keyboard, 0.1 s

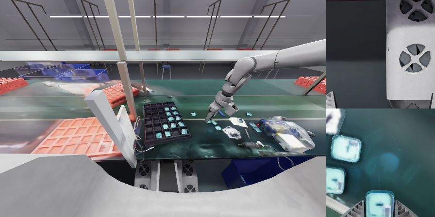R 342 499 483, -8 99 12, -85 0 -53, 35. L -264 806 54, 0 93 37, 100 0 -1, 118. Base. Camera 564, 0 63 78, 100 0 0

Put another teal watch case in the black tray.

R> a15 r8 s2 e1 x4
